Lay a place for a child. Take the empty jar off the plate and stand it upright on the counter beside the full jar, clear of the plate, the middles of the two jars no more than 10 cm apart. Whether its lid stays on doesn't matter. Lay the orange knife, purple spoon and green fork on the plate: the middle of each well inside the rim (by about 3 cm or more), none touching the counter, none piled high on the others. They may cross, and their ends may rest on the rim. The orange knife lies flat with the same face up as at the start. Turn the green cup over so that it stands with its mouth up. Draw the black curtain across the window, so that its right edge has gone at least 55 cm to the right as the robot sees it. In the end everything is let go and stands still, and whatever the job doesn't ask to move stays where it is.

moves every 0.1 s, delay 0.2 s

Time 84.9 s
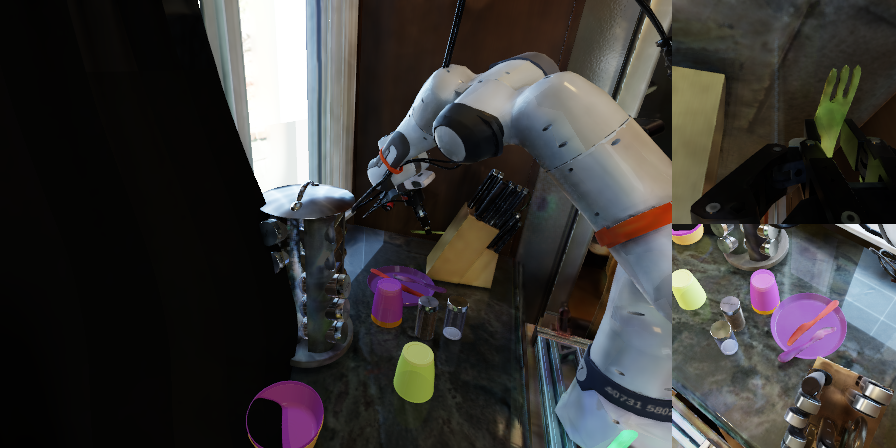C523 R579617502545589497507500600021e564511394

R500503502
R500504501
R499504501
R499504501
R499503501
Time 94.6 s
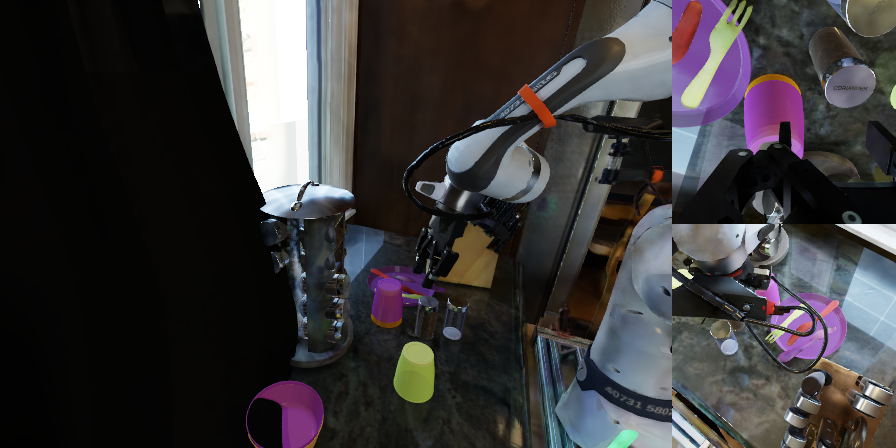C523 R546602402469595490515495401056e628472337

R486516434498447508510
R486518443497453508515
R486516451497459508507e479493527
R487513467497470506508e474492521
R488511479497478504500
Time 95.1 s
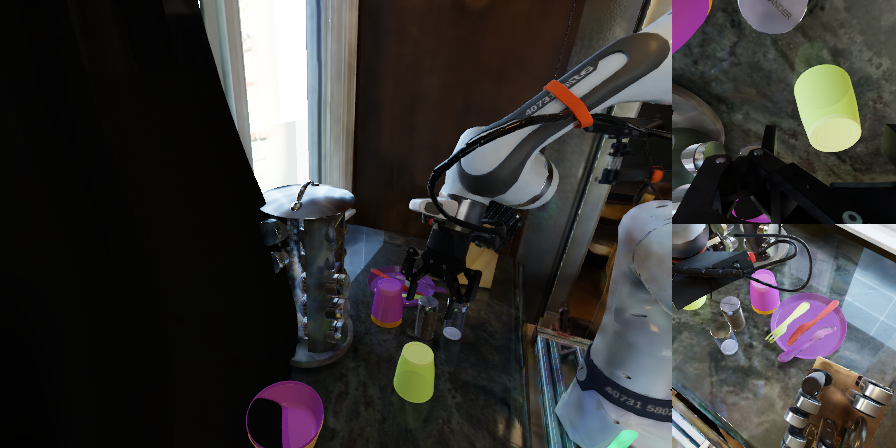C523 R543603375475592470573498432078e637475339

R489508492498488502500
R489505499498494501500
R488502503498497501500
R488501505
R487500505
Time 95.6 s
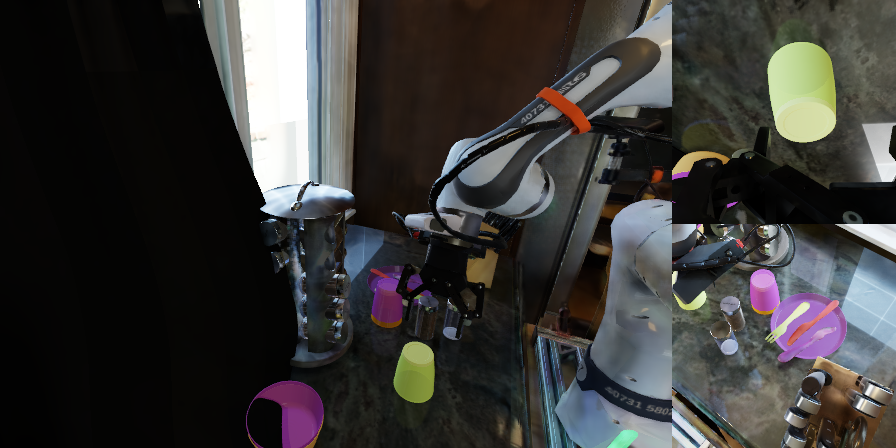C523 R542607367480591464587500450084e636474342

R487500505
R489502504
R494504503
R498506501
R501505499
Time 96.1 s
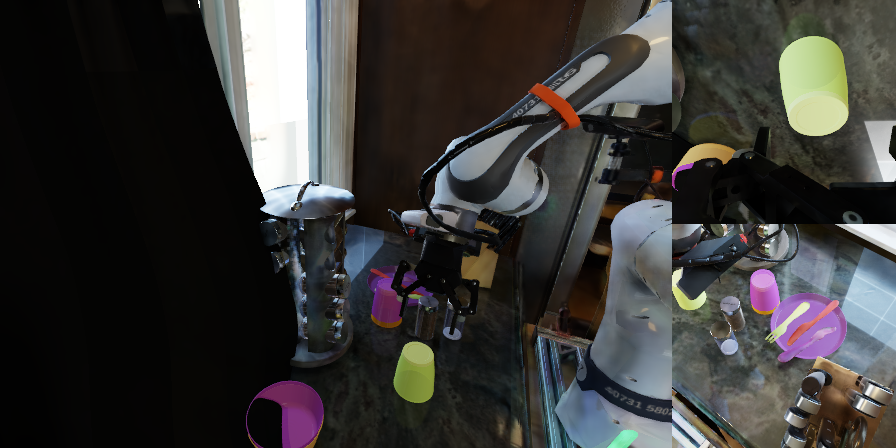C523 R539605368478590463587501451084e633473343

R502502498
R501499498
R501497499
R501497499
R501497499
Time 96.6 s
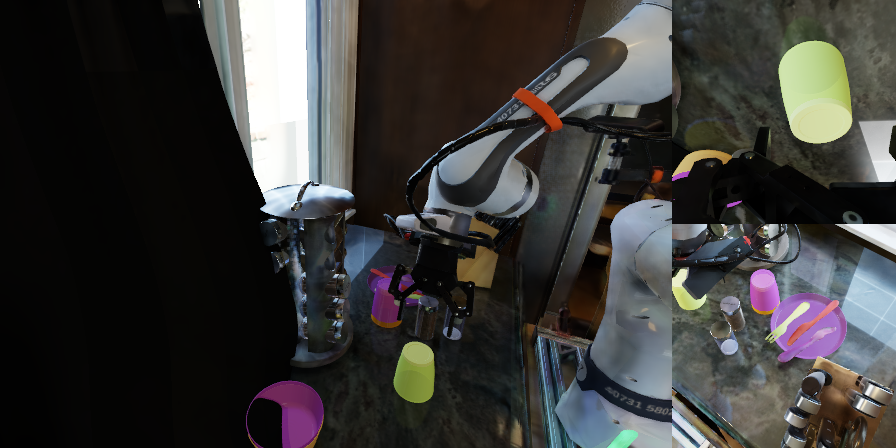C523 R539607368480590462588499452084e629472345

R501497499
R501497499
R501497499
R501497499
R501497499
R501498499
R502499499
R503500499
R502501499
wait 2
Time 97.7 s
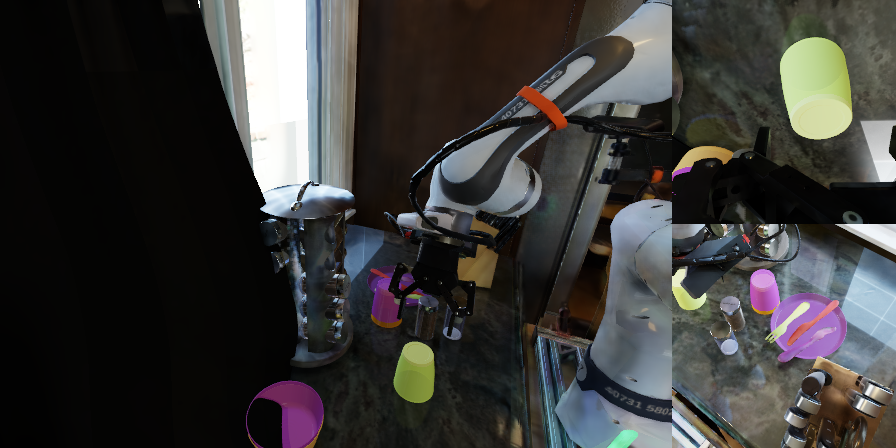C523 R539607368479590462588500452084e630473344

hold
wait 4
R499508499
R498515498
R497528495
R496539493
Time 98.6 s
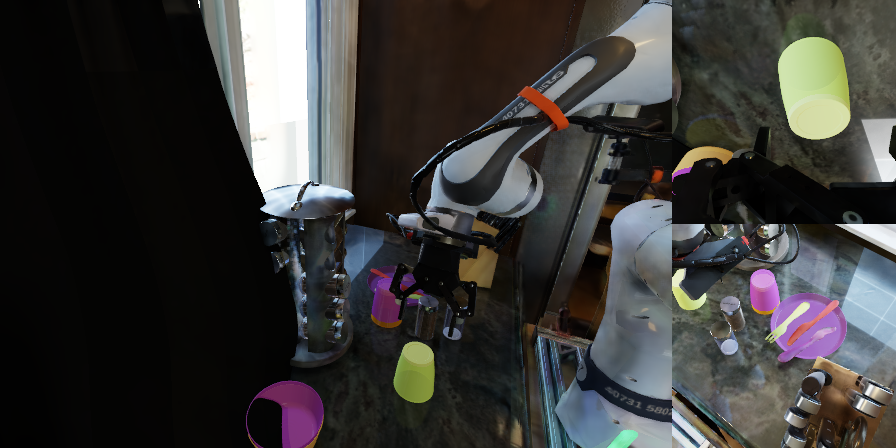C523 R539607368478590461587500451084e630473345

R496545492501497498500
R496547494502496497500
R496542497502496496500
R496537499502496496500
R495530501502496497500
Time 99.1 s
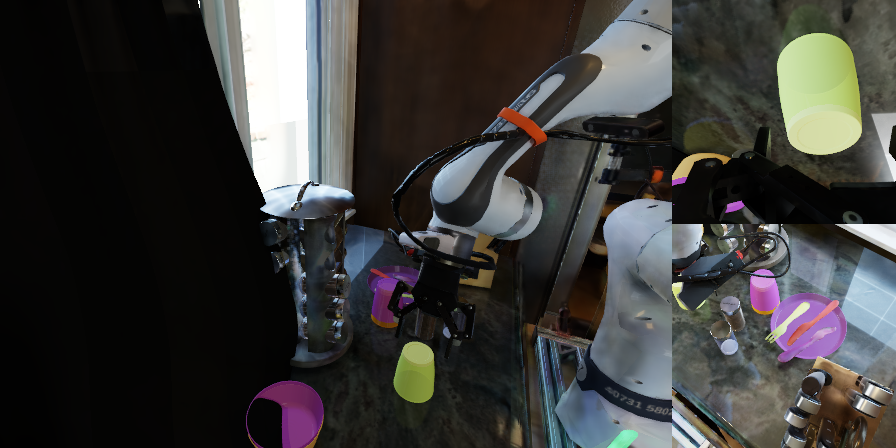C523 R538616363475588461586501448084e623471349

R494525503503496498500
R494521504503496498500
R495518504503497498500
R496516505502497498500
R497515505502497499500
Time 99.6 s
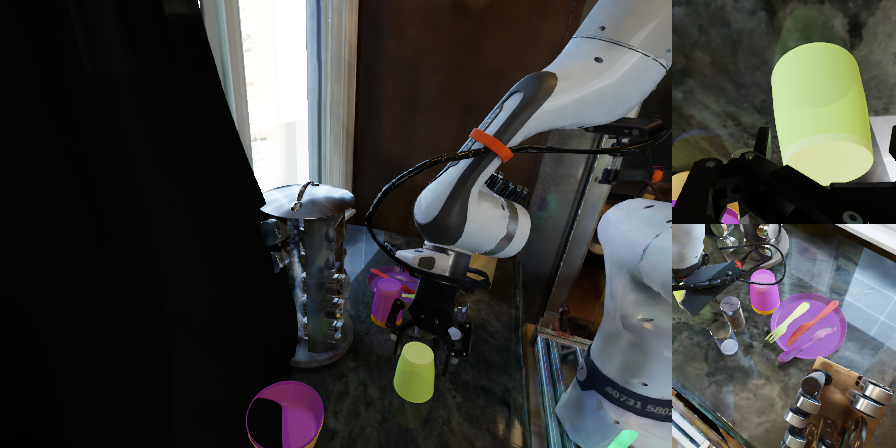C523 R537622361476589461586500449084e612471351

R498513506503496499500
R498513506503496498500
R498512506503496498500
R498511506503496498500
R499511505502497498500
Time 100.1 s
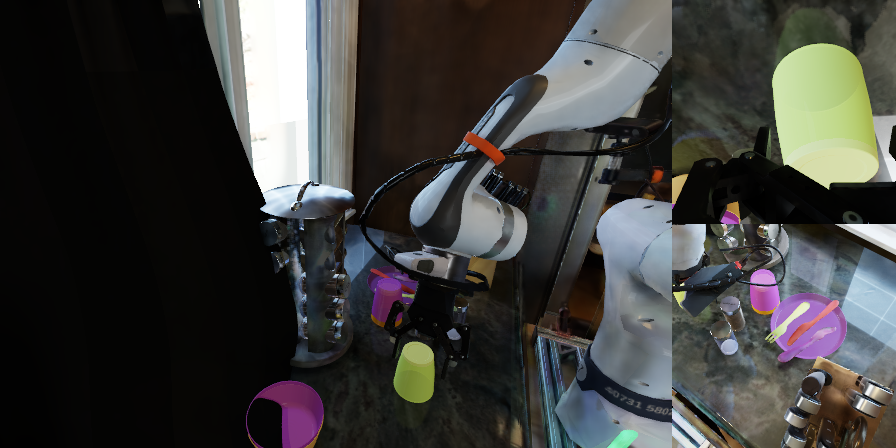C523 R536624361476589461586500449084e609471352

R501510504501498498500
R502508502
R502504501
hold
R500497499
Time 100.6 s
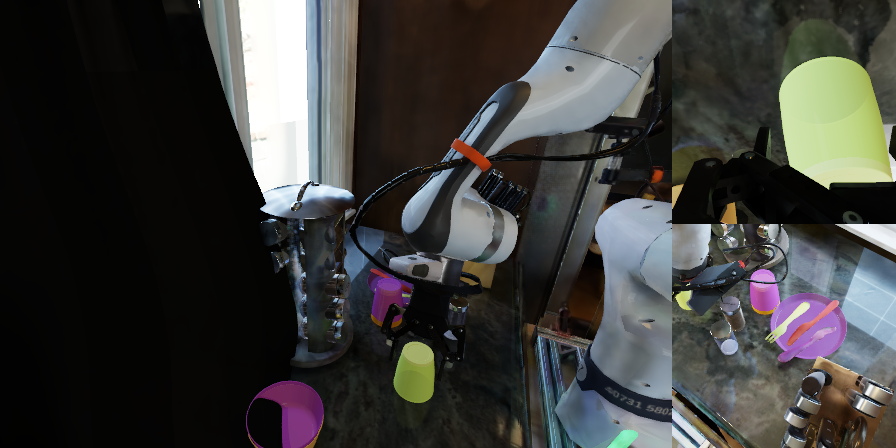C523 R536627362479590462587500452084e604472352

R499496498
R500496498
R500496498
R500496498
R500496498
R500496498
R500496498
R500496498500501501460
R501497498500501501460
R502498498500500500460
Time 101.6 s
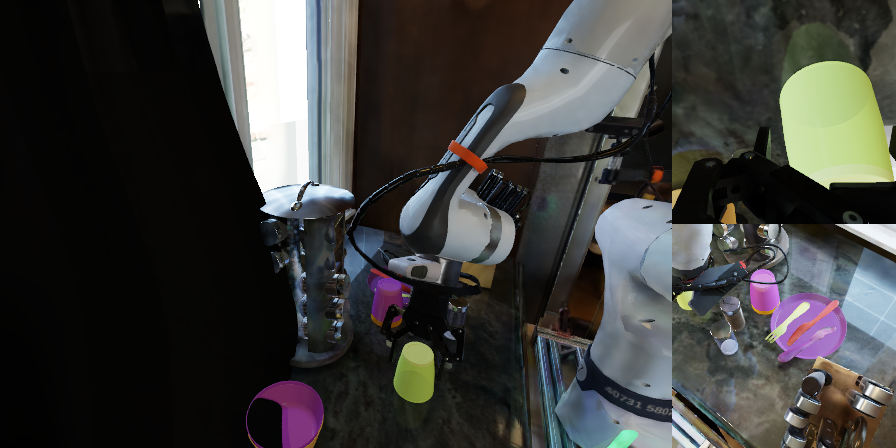C523 R536627363479590462587500452084e603472352

R503500498500500500460
R502501499500500499460
R501501500500500499460
R500501501500500499460
hold
